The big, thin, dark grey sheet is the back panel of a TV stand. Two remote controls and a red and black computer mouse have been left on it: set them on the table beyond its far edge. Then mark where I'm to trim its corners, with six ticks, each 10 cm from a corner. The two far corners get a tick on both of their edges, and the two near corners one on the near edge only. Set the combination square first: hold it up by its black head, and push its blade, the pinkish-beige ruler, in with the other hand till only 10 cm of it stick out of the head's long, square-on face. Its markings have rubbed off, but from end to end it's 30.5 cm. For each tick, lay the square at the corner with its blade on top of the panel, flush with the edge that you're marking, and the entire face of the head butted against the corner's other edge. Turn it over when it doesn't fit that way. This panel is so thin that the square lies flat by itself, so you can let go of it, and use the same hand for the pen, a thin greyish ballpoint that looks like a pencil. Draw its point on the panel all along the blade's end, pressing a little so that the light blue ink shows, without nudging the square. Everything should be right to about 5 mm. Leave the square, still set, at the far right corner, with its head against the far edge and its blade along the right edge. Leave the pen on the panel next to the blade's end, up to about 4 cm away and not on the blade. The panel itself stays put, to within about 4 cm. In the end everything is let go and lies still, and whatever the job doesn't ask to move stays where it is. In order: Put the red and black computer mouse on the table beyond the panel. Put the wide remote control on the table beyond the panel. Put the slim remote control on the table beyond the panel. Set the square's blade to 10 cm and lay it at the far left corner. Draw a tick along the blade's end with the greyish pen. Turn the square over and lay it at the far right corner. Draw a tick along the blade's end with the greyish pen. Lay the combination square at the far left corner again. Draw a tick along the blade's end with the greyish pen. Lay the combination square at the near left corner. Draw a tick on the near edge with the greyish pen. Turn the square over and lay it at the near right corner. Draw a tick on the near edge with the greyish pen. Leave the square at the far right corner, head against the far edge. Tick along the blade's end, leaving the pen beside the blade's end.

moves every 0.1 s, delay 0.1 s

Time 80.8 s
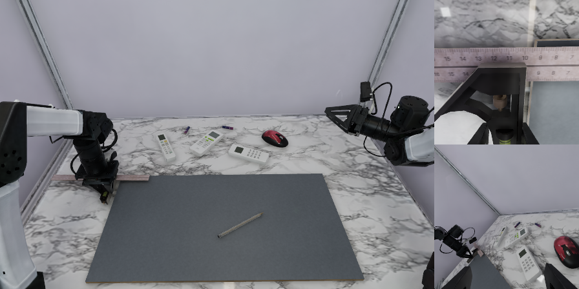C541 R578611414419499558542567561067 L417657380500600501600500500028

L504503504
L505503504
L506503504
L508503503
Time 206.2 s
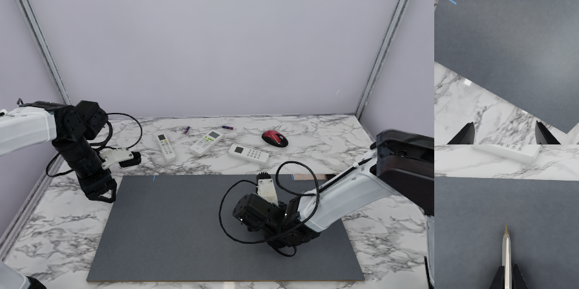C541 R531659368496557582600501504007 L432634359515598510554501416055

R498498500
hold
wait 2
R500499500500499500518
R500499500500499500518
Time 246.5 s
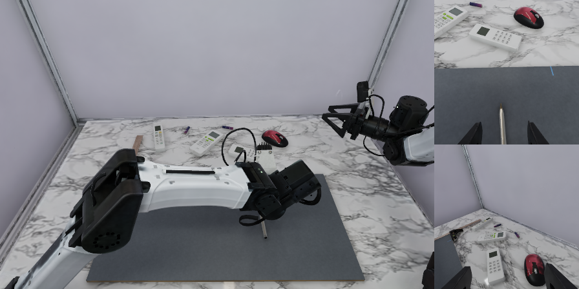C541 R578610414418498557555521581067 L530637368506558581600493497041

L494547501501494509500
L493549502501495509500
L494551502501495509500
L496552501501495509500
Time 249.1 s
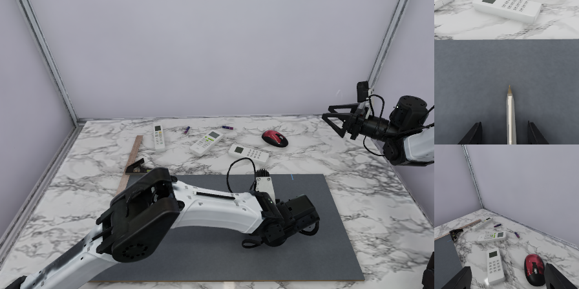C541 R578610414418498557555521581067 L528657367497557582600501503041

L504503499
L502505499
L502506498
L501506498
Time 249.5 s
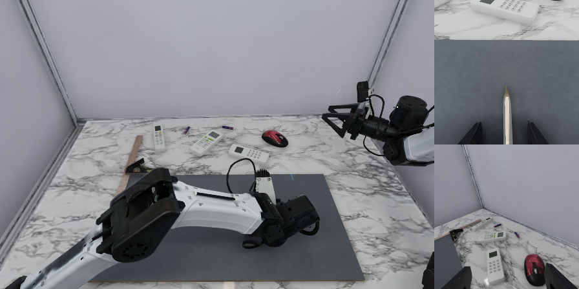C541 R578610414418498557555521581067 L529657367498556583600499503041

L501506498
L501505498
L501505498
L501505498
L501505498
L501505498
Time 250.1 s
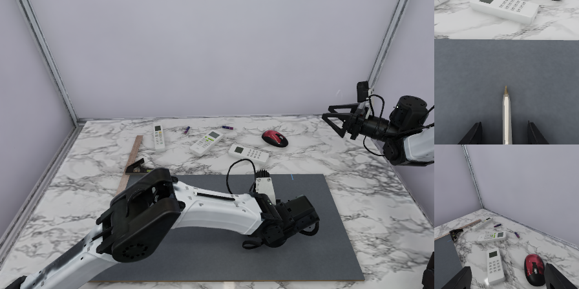C541 R578610414418498557555521581067 L529657367498556583600499503041

L501505498
L501504498
L501504499
L501504499
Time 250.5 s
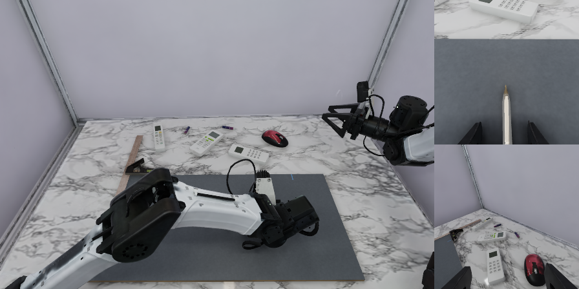C541 R578610414418498557555521581067 L529658367498556583600499502041

L501503499
hold
hold
hold
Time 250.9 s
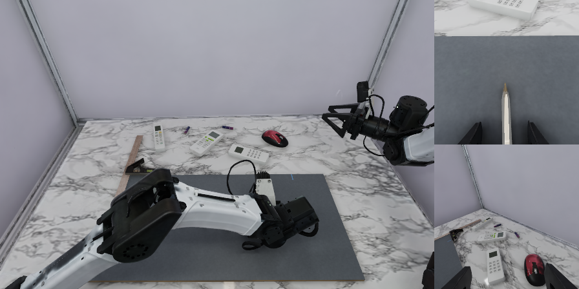C541 R578610414418498557555521581067 L529659367499557582600500502041

L500500500500500500460
L500500500500500500460
L501493500500500500476
L500486500500500500493
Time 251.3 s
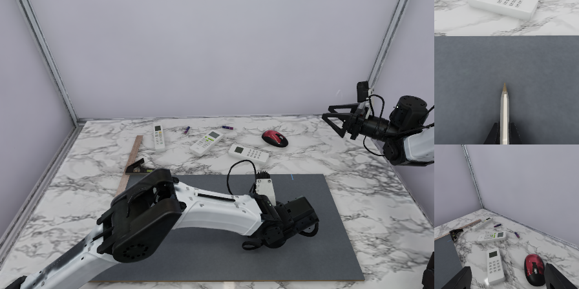C541 R578610414418498557555521581067 L529659367499557582600500502007

L489479501499496499493
L478472503497493498493
L463471504494488496493
L452471505493484495493
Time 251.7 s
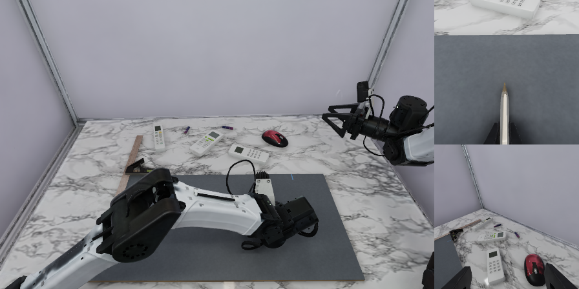C541 R578610414418498557555521581067 L526658366496559581600502503007

L450471508494481493493
L448472511494479492493
L446475510493478491493
L447478507493479492493
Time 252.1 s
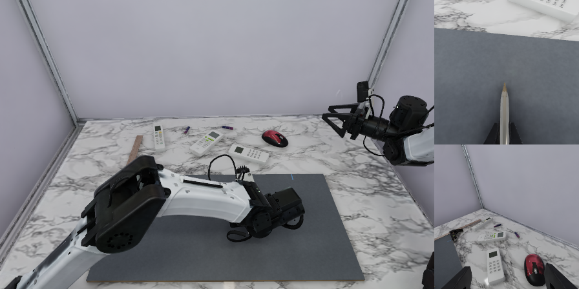C541 R578610414418498557555521581067 L515656367487564575599499517007

L446477507493479492493
L447476506493478491493
L449477505493479492493
L447478505493478492493
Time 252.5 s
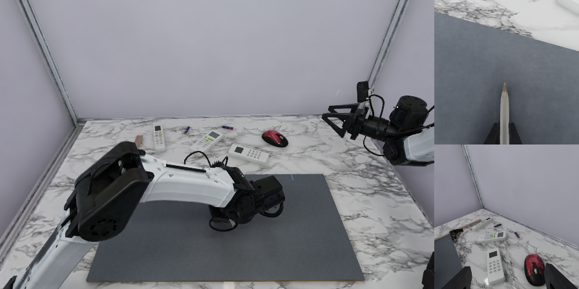C541 R578610414418498557555521581067 L500654369477572566593496537007

L446479504493478493493
L447480503493479493493
L447480503493479493493
L447480502493479493493
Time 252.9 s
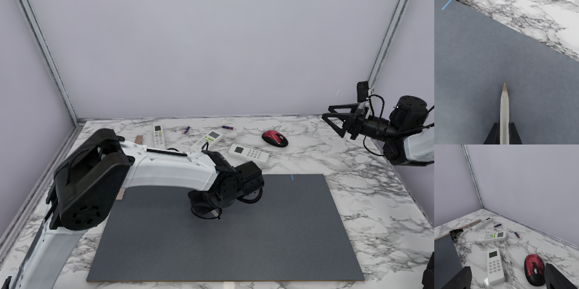C541 R578610414418498557555521581067 L486652370470578555585495553007

L449481501493480494493
L448481501493479494493
L447482500492479494493
L448482499492480495493
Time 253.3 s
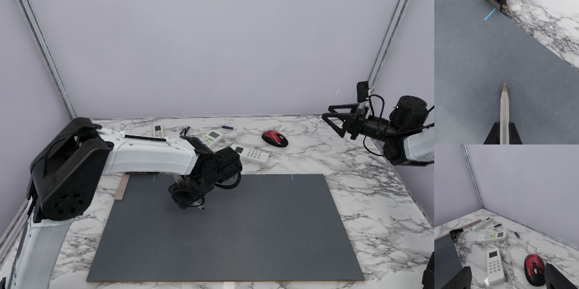C541 R578610414418498557555521581067 L473650372466583543573495568007

L447482498492479495493
L446482497492479495493
L448483496492480495493
L446483496492480495493
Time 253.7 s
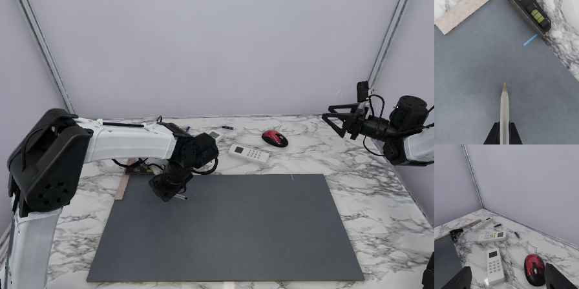C541 R578610414418498557555521581067 L461649373463587532561497579007

L447483496492480495493
L449484494492482495493
L452487493492483496493
L457489492492484496493
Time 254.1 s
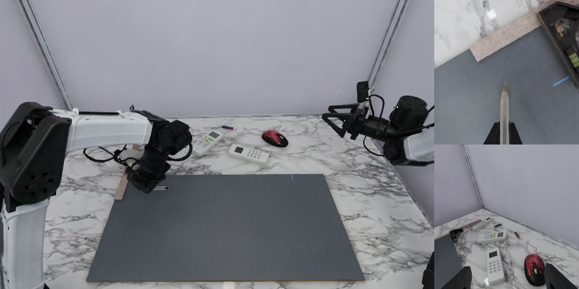C541 R578610414418498557555521581067 L447647375463591519546500589007

L463490492493487497493
L468491491494489497493
L477490491495492498493
L485493490496494499493
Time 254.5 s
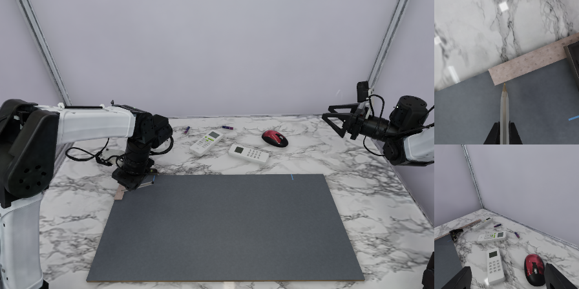C541 R578610414418498557555521581067 L437648375465593508534504594007

L490495491497495500493
L492498492498496500493
L491500492498495500493
L491501492498495500493
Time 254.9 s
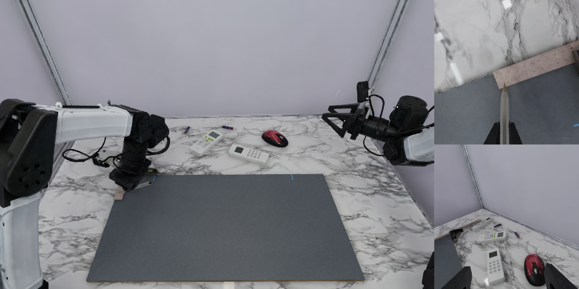C541 R578610414418498557555521581067 L436649374466594507534505594007

L494501495499496500493
L496501496500496500493
L497502496500496500493
L497501495499496500493
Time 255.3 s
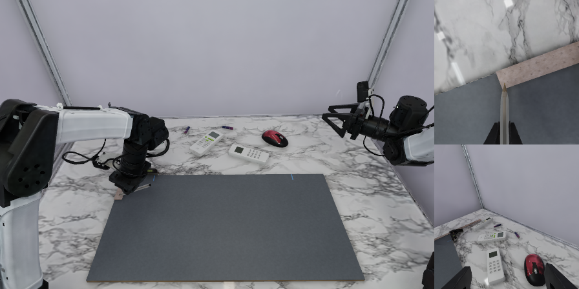C541 R578610414418498557555521581067 L436650374466594506533506594007

L497500495499496501493
L496499496499496501493
L495499496499497501493
L495498496499497501493
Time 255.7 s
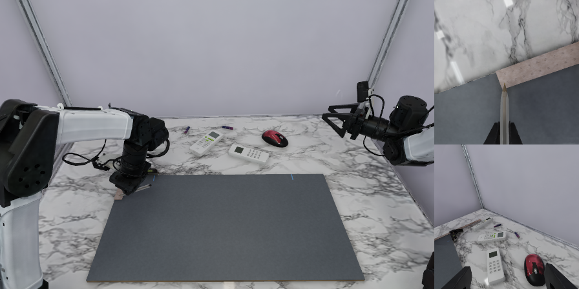C541 R578610414418498557555521581067 L436650374466594506532506594007

L495498496499497501493
L496498496499497501493
L496498496
L496498496
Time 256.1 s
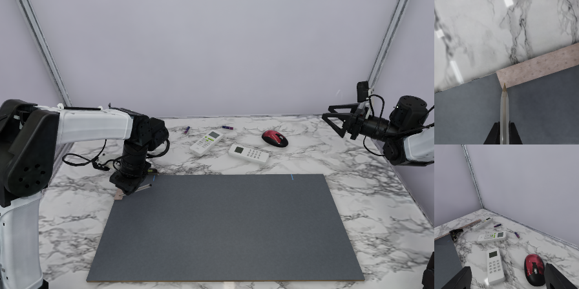C541 R578610414418498557555521581067 L436650374466594506531505595007

L497498496
L497499497
L498499499
hold
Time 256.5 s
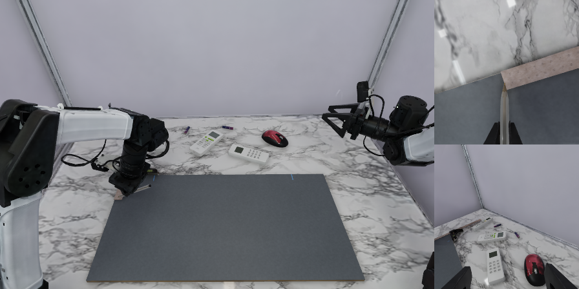C541 R578610414418498557555521581067 L436650373465594504530507595007

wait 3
L497499500
L495499500
L495499500
L497498501
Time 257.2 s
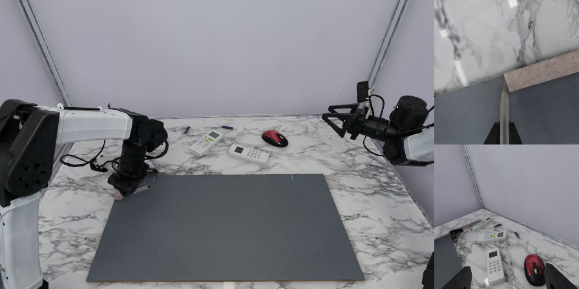C541 R578610414418498557555521581067 L435651372465594503529508595007

L500497502
L501497502
L501497502
L501497502
L501496503
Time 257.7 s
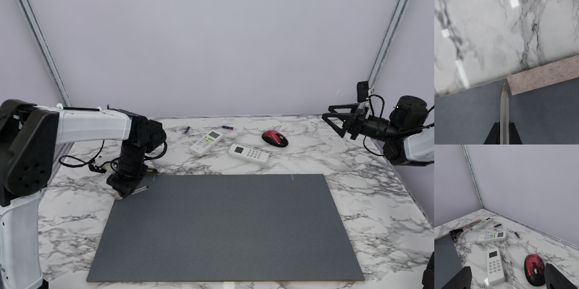C541 R578610414418498557555521581067 L434651372465593502529509595007

L501496503
L501496503
L501498503
L501500502
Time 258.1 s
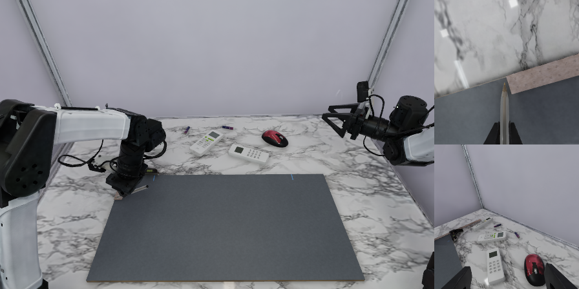C541 R578610414418498557555521581067 L434650372465594503529507595007

hold
hold
hold
hold
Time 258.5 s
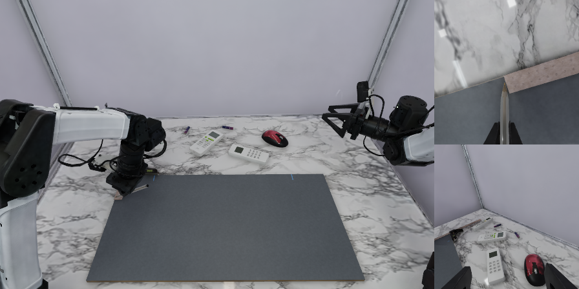C541 R578610414418498557555521581067 L434650372466594504530506595007

L500501500499501501493
L501502499498502501493
L501504498497503501493
L501506498497503501493
L501509497496502502493
L501512496495501502493
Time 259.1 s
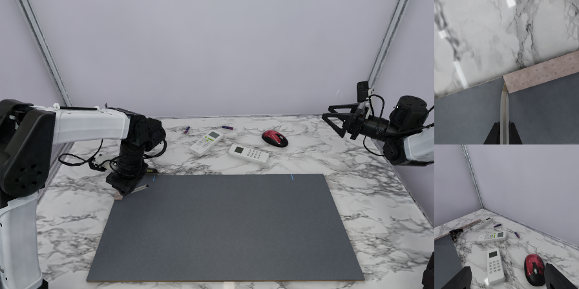C541 R578610414418498557555521581067 L434650372466594504532507595007

L500513496495501503493
L500513496495501503493
L501510496496501502493
L501508497497501502493
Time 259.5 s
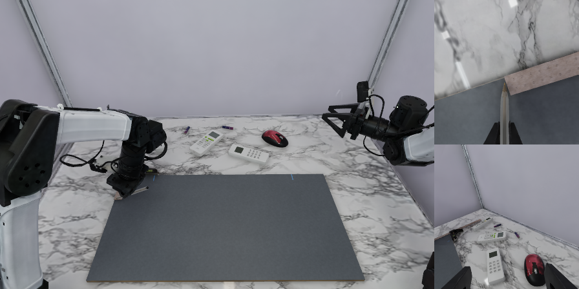C541 R578610414418498557555521581067 L434652372465594503532509594007

L501507497497501502493
L501507497497501502493
L501507497497501502493
L500506498497501501493
L500503499
hold
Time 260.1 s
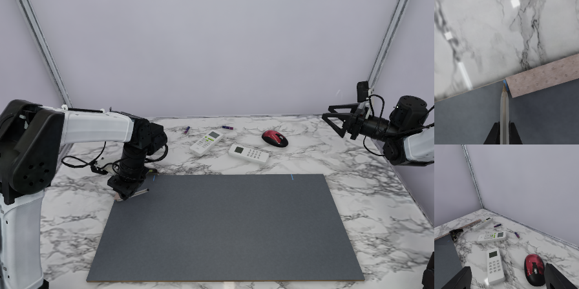C541 R578610414418498557555521581067 L434653372464593501532511594007

hold
L502501499499502500493
L504501498498504500493
L508501497497509500493
L511501496496512500493
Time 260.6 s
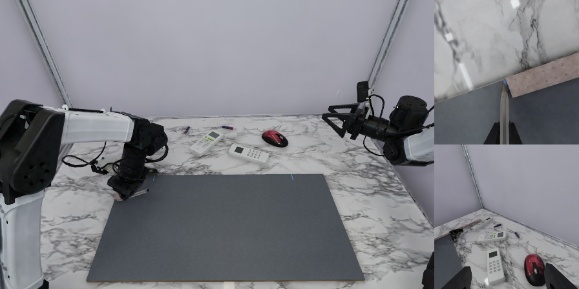C541 R578610414418498557555521581067 L434653371463593501535513593007

L511500497496511499493
L513500497496512499493
L514500497496513498493
L514500497496513497493
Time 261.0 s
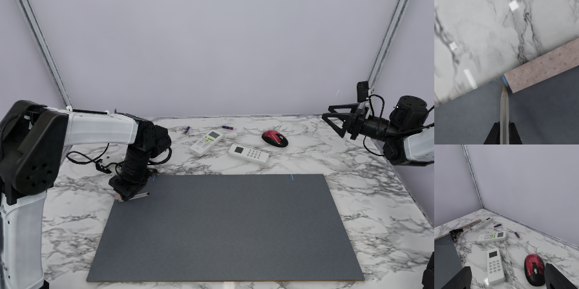C541 R578610414418498557555521581067 L435654370461592502543517589007

L515500497496512497493
L514500498496511496493
L514501499498508496493
L512500500499506496493
